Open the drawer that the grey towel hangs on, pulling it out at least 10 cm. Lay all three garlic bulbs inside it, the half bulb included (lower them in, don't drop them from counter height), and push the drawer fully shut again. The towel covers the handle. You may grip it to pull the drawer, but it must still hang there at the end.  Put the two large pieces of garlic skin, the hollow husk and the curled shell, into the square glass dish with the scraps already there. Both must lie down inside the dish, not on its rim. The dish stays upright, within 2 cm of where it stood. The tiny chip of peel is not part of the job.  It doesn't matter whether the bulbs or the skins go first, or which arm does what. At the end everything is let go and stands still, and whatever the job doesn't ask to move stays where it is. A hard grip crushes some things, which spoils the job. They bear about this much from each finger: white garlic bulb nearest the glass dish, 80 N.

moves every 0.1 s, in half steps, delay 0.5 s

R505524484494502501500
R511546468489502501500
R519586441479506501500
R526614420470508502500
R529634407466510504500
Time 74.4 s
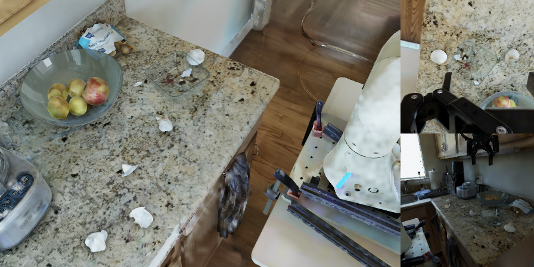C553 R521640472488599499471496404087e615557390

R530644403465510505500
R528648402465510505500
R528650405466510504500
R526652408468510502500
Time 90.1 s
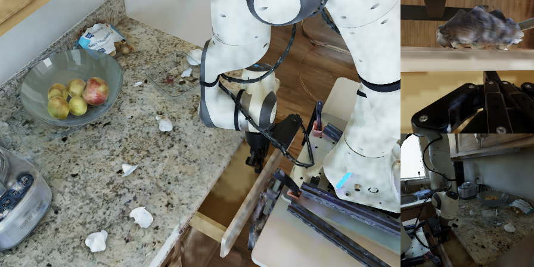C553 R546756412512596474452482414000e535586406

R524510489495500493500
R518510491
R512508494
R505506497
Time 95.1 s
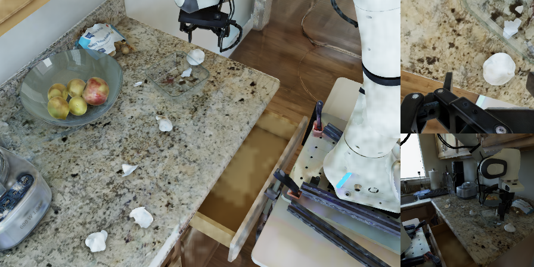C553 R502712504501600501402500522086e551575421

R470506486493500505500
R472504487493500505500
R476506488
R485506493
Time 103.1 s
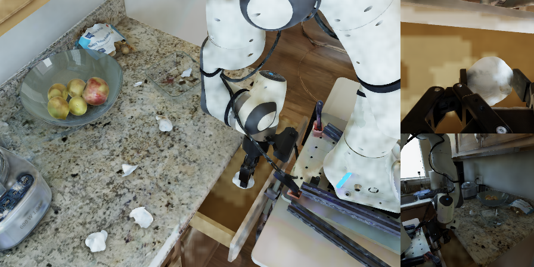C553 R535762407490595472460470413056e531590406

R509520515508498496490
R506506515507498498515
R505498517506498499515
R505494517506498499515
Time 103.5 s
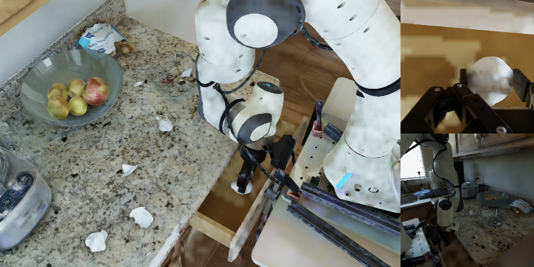C553 R535769406490596475460473412056e527597405

R506494515506498499509
R507494511
R506494502
R506496499
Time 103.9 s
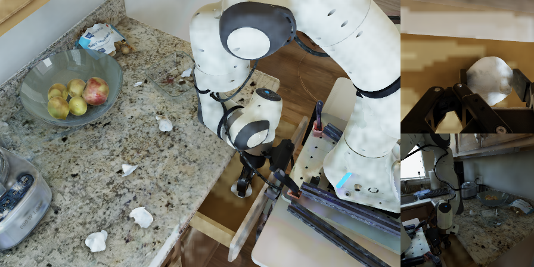C553 R535772406491597476460475412062e524601404

R506496499
R506496499
R503496500
R501496498
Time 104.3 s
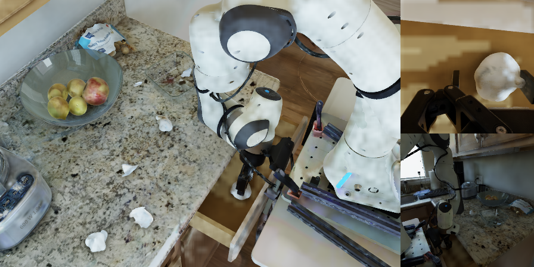C553 R535772408491597479461477411071e524601403

R498496499
R497496500
R497496500
R497496500
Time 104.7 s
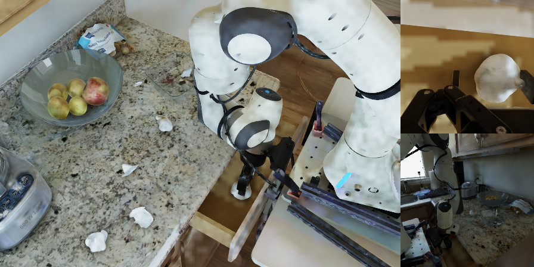C553 R536772408492597479461477411071e524601402

R497496500
R497496500
R497496500
hold
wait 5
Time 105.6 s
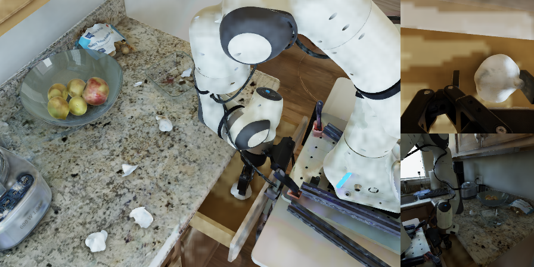C553 R536772408491597479461477411071e524601402

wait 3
R503476497496500499500
R504450498493500499500
R506420499488500498500
R506396502486502499500
R512376510479500501500
R517362517473498504500
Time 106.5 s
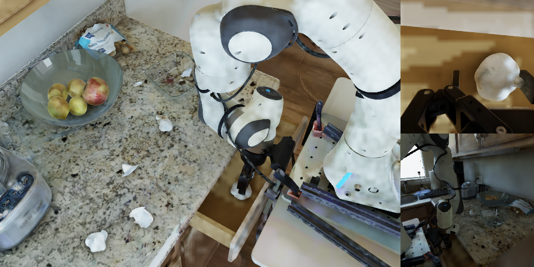C553 R536771409491597479461477411071e526599403

R519346521475500506500
R518332519477504507500
R507328516481506505500
R495328509483508505500
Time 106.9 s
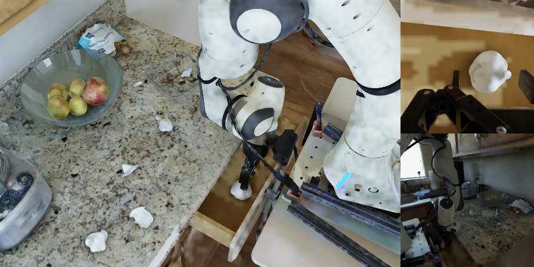C553 R537761409492595471462470412071e533589407

R475328506487506503500
R458332504490506502500
R425350481499494507500
R397372458508484509500
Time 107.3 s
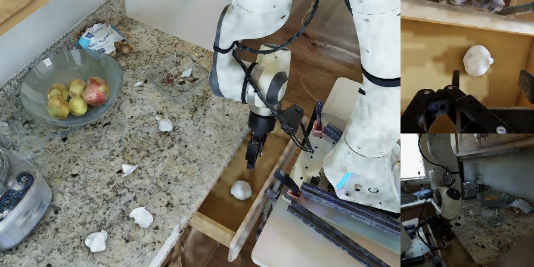C553 R541741416492592461463461416071e552572411

R376412421514468511500
R366448392520458511500
R359474378524452509500
R351490382528450510500
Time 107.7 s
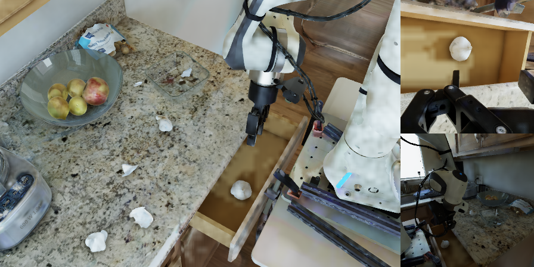C553 R535718418491590457464457418071e577559405

R344498384527450509500
R342504387528448507500
R339510388526448506500
R337514386526448503500
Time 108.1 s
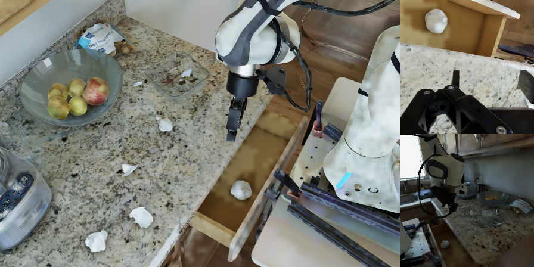C553 R518706406491592463484462409071e589556397

R335516382524448502500
R332518380524450502500
R330522376523450500500
R333524373523450498500
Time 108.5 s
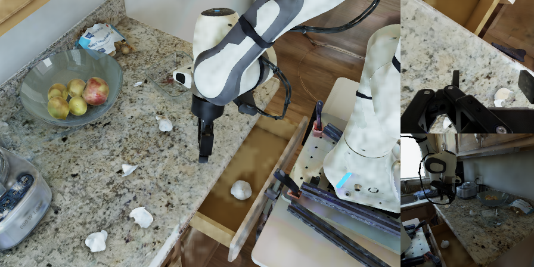C553 R497702389493596474512475404071e582557393

R339542372522452495500
R340558376521454494500
R358580393519464492500
R376598408518470491500
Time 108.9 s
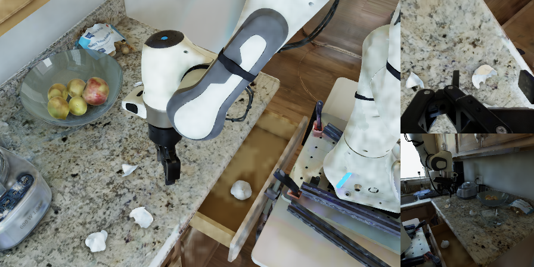C553 R475700374494599486539489408071e568561390

R403598429513480493500
R423592443511486493500
R447566460508492493500
R467542471508494493500
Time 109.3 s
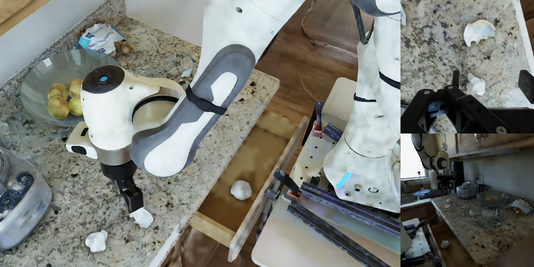C553 R455702357496600494560498420071e552570385

R481526479507496495500
R489518481505496497500
R495516481505496497500
R498518480505496497500
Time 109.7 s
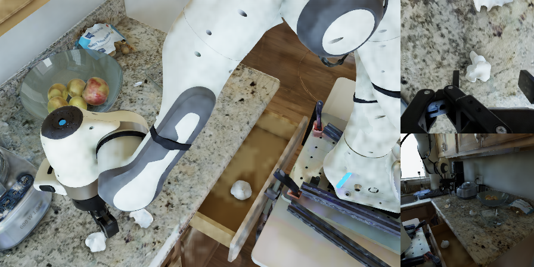C553 R444713350498600497566499425071e540580381

R498518483505498497500
R497516487
R497510495
R497504500
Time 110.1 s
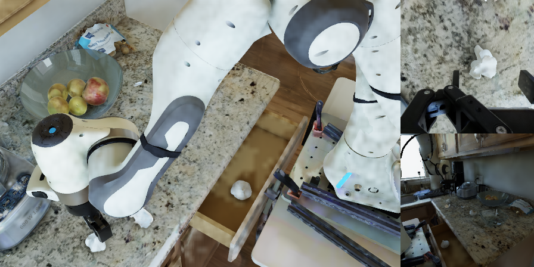C553 R442714349499600498567499425071e537584379

R497498503
R500496503
R502494501
R504496501
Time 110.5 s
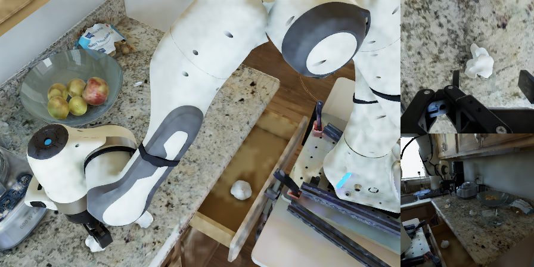C553 R442717347500600500568500427071e536585377

R504496501
R504496501
R504496501
R504496501
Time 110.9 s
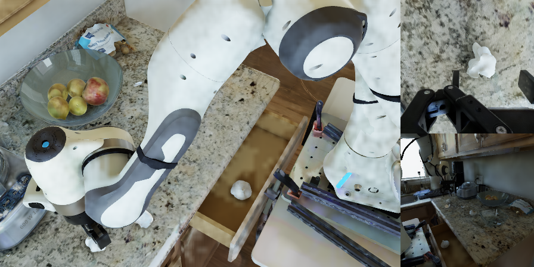C553 R441717347500600500567500426071e535586377

R504496501
R504496501
R504496501
R504496501
R504498501
R504498501
R504500501
R504500501
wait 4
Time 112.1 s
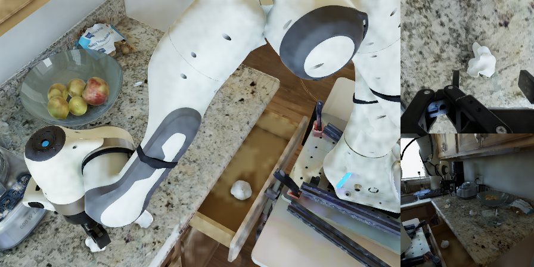C553 R441716347500600500567500426071e536586377

hold
R495522496500502500500
R493542492500506500500
R492568491499506502500
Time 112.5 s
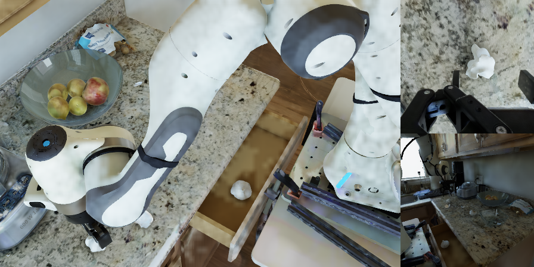C553 R442716347500600501567500426071e535586377

R488588490499506502500
R483592489
R480586489
R476560488
R472536487499502504500
R472520487498502506460
R472512487498502506460
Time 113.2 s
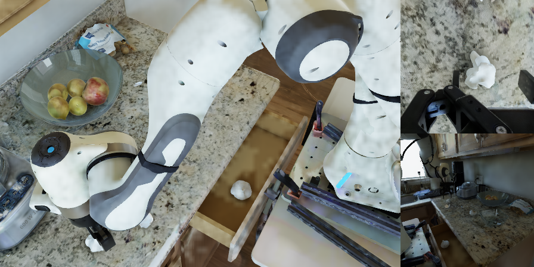C553 R444724348502600501566499425071e534589377

R476514488499502504460
R478514490499502504460
R480516489499502504460
R486514492500502503461
